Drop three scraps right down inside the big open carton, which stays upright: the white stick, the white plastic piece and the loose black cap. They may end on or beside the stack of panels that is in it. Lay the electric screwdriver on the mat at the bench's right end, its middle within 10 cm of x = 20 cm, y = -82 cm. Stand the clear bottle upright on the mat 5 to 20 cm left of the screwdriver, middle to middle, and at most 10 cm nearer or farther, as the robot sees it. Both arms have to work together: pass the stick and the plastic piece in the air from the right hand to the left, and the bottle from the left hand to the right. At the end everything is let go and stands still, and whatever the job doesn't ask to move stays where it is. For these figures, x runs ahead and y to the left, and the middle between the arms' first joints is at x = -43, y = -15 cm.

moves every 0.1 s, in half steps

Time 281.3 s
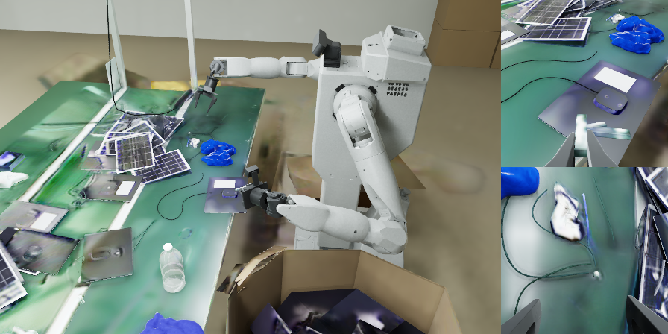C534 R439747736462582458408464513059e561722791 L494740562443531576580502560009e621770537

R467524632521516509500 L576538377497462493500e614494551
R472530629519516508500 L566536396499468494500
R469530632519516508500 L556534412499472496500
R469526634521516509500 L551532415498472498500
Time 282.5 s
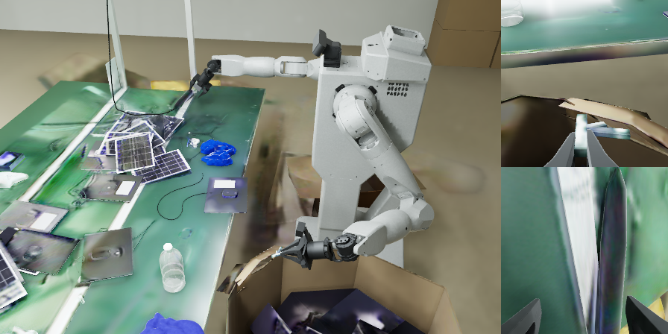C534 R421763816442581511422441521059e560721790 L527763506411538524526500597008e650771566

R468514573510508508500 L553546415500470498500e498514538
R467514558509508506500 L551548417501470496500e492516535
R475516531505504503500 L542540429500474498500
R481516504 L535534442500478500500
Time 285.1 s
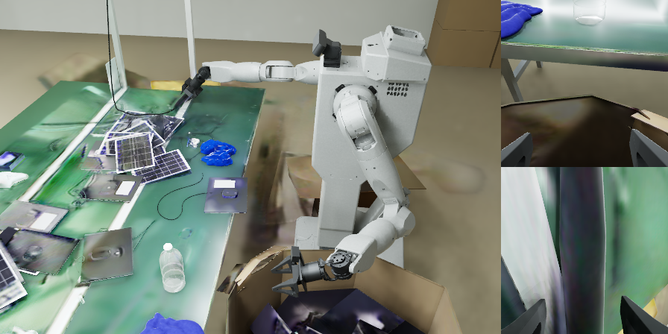C534 R406772825439577518426437522050e542722777 L514767486404529501502500600072e633781566

R487512503500502500490 L369470500500504516521
R489512502500500500493 L369476498499504514514e409514458
R490512500500500500490 L367484500499502512507e411508458
R492510500500500500494 L367488500499504512500
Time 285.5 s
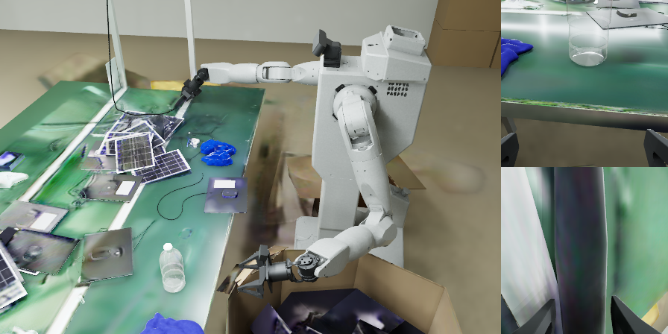C534 R404775826439577518426437522037e538722774 L488765486402521503503500600089e615784559

R493508503500500498493 L369494500500504510500
R494508501 L367500498500502508500
R496508499 L384498499500502508500
R496504499 L400498499500502508500
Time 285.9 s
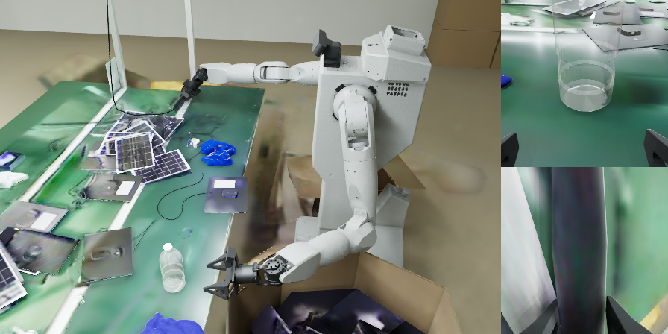C534 R404775827440578518425437522032e536721771 L463766487401515505505499600089e597784555

R497504497 L435498496
R497502497 L460500495
R498502498500500502469 L485500495
R497502497500500502469 L494500499
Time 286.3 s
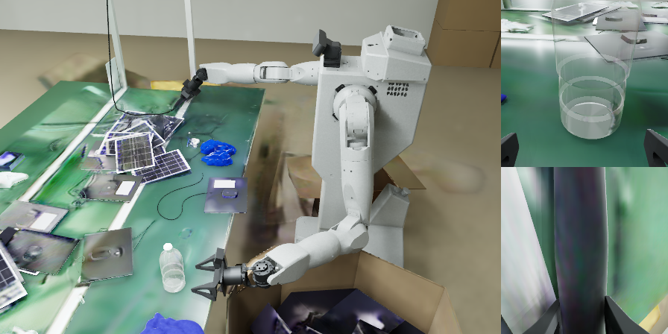C534 R403775827440578518425437522029e535721771 L456766486401514505505499600089e590783553

R498502500500500500472
R498500500500500500472
R498500498500500500472
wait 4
R502492492 L493500503
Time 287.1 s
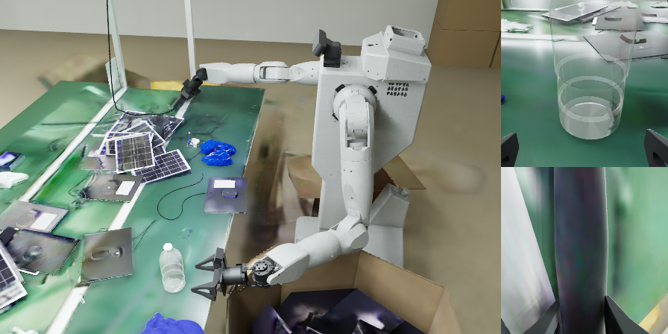C534 R403775827440578519426437523029e536721772 L456766487401514505505500600089e589783553

R505484485 L487500505
R520466474 L476500509
R535458469 L469500510
R558450478497500497490 L465498509
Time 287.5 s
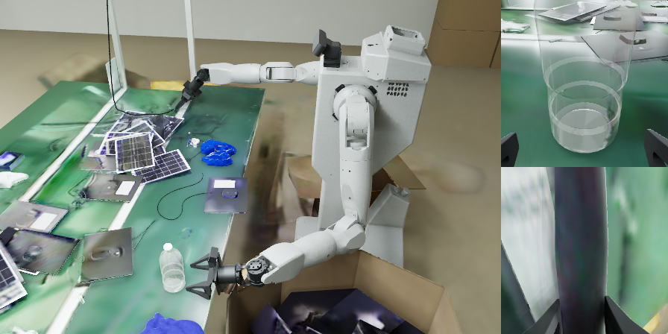C534 R407773817442580517423440521029e545723779 L451767488401514505505500600089e586783553

R575444494499504496490 L466498507
R595446513497506493490 L464498504
R607450523496506491490 L465498503
R618462540495506487490 L465496501
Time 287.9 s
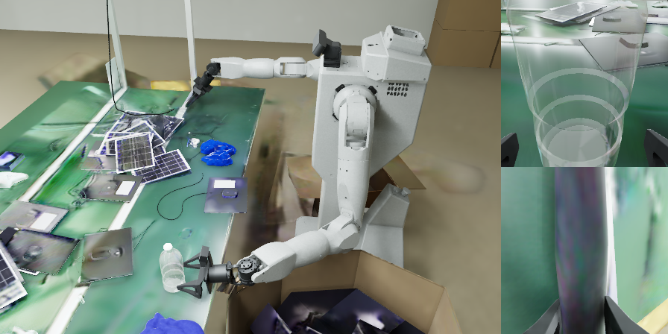C534 R426767815449585514419447525029e562721791 L444767490401514505505500600089e581782553

R621470553495508485490 L466494499
R622478568493508484490 L469496499
R621482574493508484490 L473496500
R611488573493508484490e575478533 L482498500
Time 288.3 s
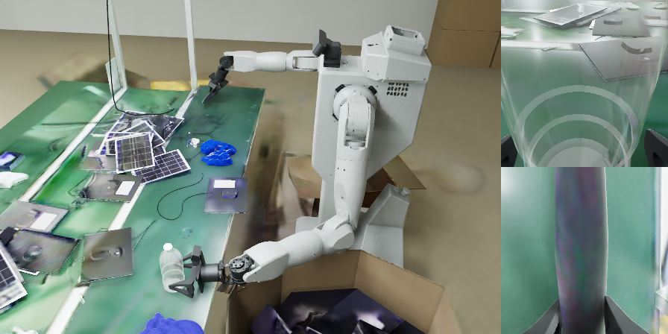C534 R449766825461591511414459532029e578716800 L438767490401514506506500600089e576781552

R602492567495506487490e568480525 L488498497
R585506553496504491490 L495498497500500502460
R577516543496504491490 L498500498500500500460
R554516534 L500500500500500500460
